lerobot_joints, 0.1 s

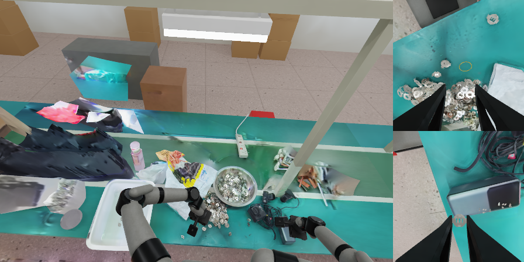R joints -56 91 -79 -105 1 11 -50, 291 -434 108, -2 0 -100, 99 -16 -2, 20. L joints -75 32 -94 -100 -46 -37 -50, 319 35 94, 0 1 -100, 35 94 0, 40. Camera -82 54 1170, 70 3 -71, 7 -100 3
{"right_j1.pos": -56.0, "right_j2.pos": 90.5, "right_j3.pos": -78.6, "right_j4.pos": -104.6, "right_j5.pos": 1.5, "right_j6.pos": 10.6, "right_j7.pos": -50.1, "right_grip.pos": 22, "left_j1.pos": -74.5, "left_j2.pos": 32.3, "left_j3.pos": -93.7, "left_j4.pos": -100.2, "left_j5.pos": -45.9, "left_j6.pos": -37.2, "left_j7.pos": -50.1, "left_grip.pos": 44}

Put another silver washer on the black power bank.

{"right_j1.pos": -55.1, "right_j2.pos": 90.2, "right_j3.pos": -77.6, "right_j4.pos": -102.2, "right_j5.pos": 2.2, "right_j6.pos": 10.2, "right_j7.pos": -49.2, "right_grip.pos": 9, "left_j1.pos": -72.4, "left_j2.pos": 25.4, "left_j3.pos": -92.1, "left_j4.pos": -96.0, "left_j5.pos": -49.6, "left_j6.pos": -41.1, "left_j7.pos": -48.9, "left_grip.pos": 46}
